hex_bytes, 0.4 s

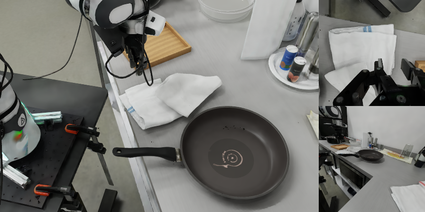R -75 739 759, -1 100 -2, -47 2 88, 40. Camera 870, 0 77 63, 100 0 0

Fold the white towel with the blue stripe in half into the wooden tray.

7B58A3A0F7EC7EB7B08BC
